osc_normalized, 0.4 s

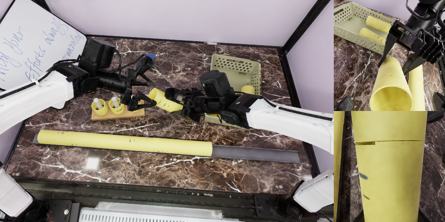R 322 -45 131, 32 71 -62, 95 -26 19, 52. L 334 39 200, -2 -88 -47, -95 -12 28, 92. Camera 0 5 724, 45 -3 -89, -2 -100 2

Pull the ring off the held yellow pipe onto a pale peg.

[-0.001, 0.005, 0.003, 0.002, -0.006, 0.007, 0.74, 0.001, -0.017, -0.014, 0.000, 0.000, 0.000, -1.00]
